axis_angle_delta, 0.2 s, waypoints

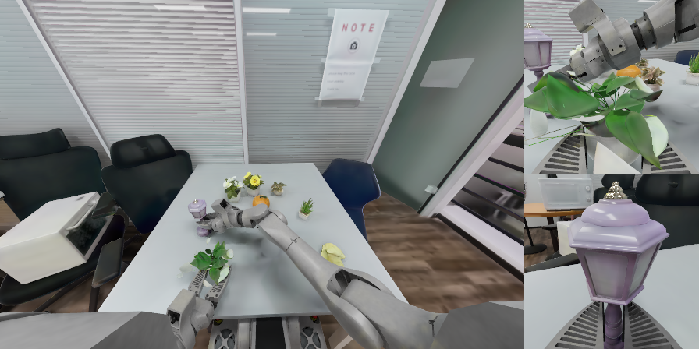R 370 304 72, 32 85 -42, 94 -35 0, 24. L 167 177 62, 94 -24 -25, -25 -97 0, 71. Base. Camera -117 25 632, 85 -1 -53, -2 -100 0

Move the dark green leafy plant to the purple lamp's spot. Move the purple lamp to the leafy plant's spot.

right position: 0.0 0.1 -0.8; gripper: 1.4
left position: 0.0 0.0 0.0; rotation: 0.45 0.36 0.82 0.2; gripper: 6.2
base: -0.1 0.0 0.0
